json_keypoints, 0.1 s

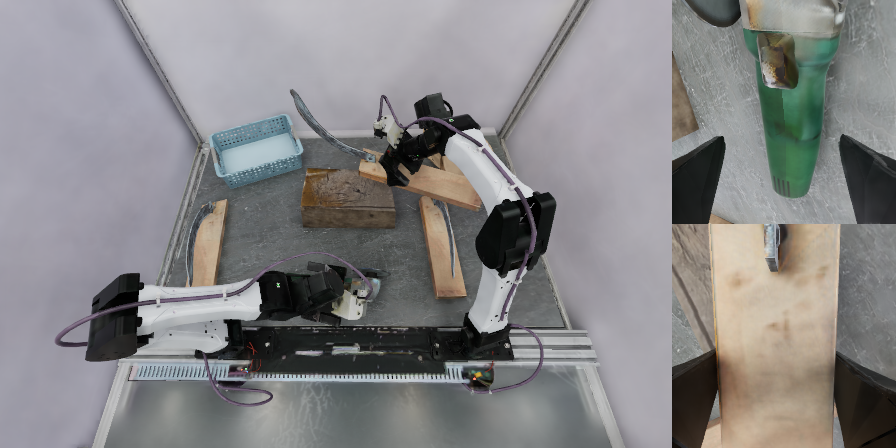R 437 -127 185, 32 54 -78, 90 -44 6, 81. L 134 73 87, 40 -40 -83, -87 12 -48, 86. Camera -113 13 855, 49 3 -87, 1 -100 -3
{"right": {"points": [399.1, -191.9, 278.6, 392.3, -104.7, 182.3, 482.5, -148.9, 188.5]}, "left": {"points": [86.4, 120.7, 186.3, 87.8, 78.9, 61.9, 180.3, 66.5, 112.4]}}

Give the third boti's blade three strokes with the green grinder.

{"right": {"points": [399.8, -152.6, 272.2, 392.5, -72.3, 178.5, 449.6, -89.4, 178.3]}, "left": {"points": [86.3, 120.8, 186.1, 87.7, 78.8, 61.8, 180.1, 66.6, 112.1]}}
